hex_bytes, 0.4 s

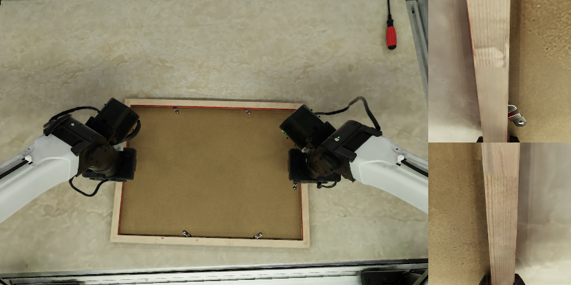R 203 735 120, 0 100 0, 100 0 -4, 18. L -214 735 124, -1 100 -1, 100 0 -5, 17. Camera 758, 0 97 25, 100 0 0

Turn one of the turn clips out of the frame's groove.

8098048007F780B813D1496580F7E87EE87A7FBD0B
